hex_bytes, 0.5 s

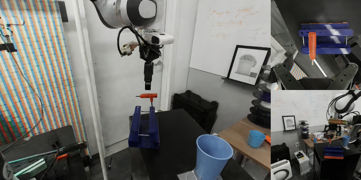R 49 222 542, -1 100 2, -12 2 -99, 88. Camera 439, -1 41 91, 100 2 0

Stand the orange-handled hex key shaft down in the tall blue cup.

8087E38CA7E87FE83F000
